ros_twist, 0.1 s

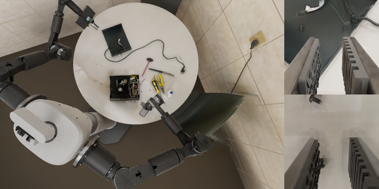R 363 -291 34, 2 2 -100, 100 -1 2, 19. L 629 368 139, 5 -71 -71, -100 -7 -1, 15. Camera 298 -293 1338, 10 7 -99, 58 -81 0

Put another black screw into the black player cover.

right_twist: {linear: {x: -0.025, y: -0.039, z: -0.002}, angular: {x: -0.04, y: 0.04, z: -0.08}}
right_gripper: {position: 0.018}
left_twist: {linear: {x: 0.000, y: 0.000, z: 0.000}, angular: {x: 0.00, y: 0.00, z: 0.00}}
left_gripper: {position: 0.015}
